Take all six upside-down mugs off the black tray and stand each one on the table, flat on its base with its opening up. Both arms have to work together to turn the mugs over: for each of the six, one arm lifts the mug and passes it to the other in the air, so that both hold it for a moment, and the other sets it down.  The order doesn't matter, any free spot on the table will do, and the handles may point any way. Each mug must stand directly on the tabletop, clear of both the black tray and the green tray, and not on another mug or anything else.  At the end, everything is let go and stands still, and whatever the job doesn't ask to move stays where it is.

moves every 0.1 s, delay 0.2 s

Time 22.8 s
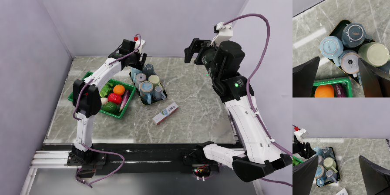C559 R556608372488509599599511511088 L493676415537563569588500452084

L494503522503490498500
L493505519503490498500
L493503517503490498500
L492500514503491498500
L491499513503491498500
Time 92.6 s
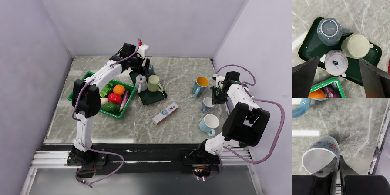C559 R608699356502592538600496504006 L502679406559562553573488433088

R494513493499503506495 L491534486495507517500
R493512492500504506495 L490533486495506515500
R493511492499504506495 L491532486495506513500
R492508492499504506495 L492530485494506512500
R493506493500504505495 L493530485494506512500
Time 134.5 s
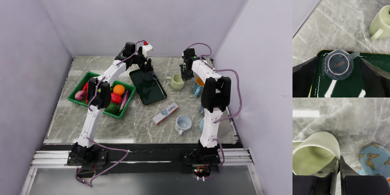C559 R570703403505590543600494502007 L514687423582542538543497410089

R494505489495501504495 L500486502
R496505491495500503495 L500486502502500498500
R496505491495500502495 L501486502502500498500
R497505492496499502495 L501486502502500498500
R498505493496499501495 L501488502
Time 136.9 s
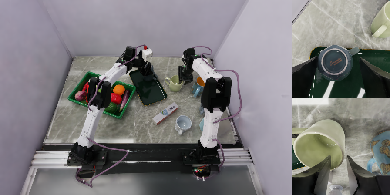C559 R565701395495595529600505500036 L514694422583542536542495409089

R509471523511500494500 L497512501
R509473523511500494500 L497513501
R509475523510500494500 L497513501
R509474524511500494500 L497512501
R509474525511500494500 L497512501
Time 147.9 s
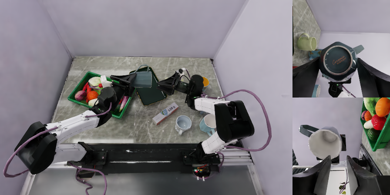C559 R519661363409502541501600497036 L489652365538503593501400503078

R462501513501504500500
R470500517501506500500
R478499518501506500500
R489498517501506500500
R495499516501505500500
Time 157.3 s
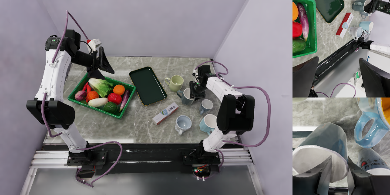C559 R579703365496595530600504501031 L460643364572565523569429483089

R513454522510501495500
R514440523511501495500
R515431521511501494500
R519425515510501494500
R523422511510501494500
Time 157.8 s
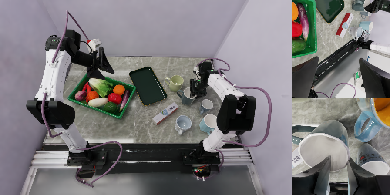C559 R579696366495596529600505501036 L460643364572565523569429483089

R529427504510501494540
R533433499509501494540
R533446498509500494540
R529453500509499493515
R522462504510499493511
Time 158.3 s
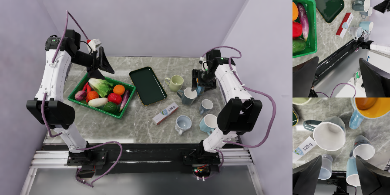C559 R582677366495596529600506499078 L460643364572565523569429483089

R519467507511498493500
R518471511512499493500
R518471513513499492500
R519471514514500492500
R519471515514500492500
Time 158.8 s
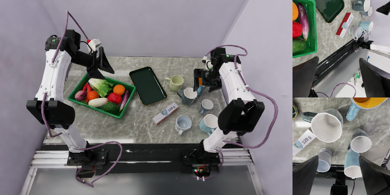C559 R583675363494596526600507500088 L460643364572565523569429483089

R517473514513500493500
R514479512511500494500
R508490509507500496500
R504500506502500498500
R501505503
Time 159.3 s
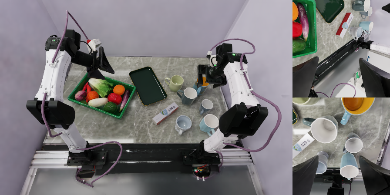C559 R587667366498593537600502501088 L460643364572565523569429483089

R500506501
R499506501
R499506500
R499506500
R499506500
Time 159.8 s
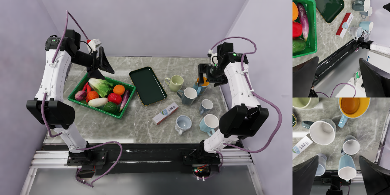C559 R588666367500592539600500501088 L460643364572565523569429483089

R499505499
R499504499
R499502499
R499501499
R499501499
R499501498
R499501498
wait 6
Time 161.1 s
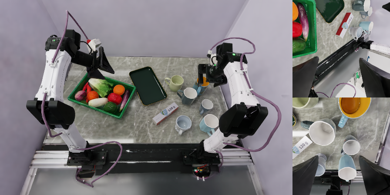C559 R588667367500593538600500501088 L460643364572565523569429483089

hold
hold
hold
hold
hold
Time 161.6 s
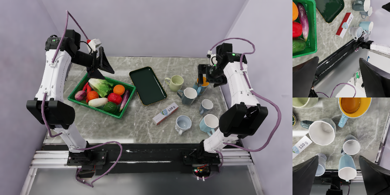C559 R588668367500593537600500501088 L460643364572565523569429484089

hold
hold
hold
hold
hold
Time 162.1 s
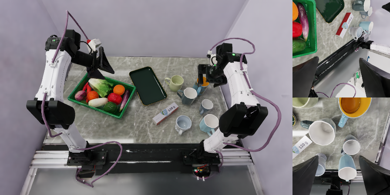C559 R588668367500593537600500501088 L460643364572565523569429484089

done
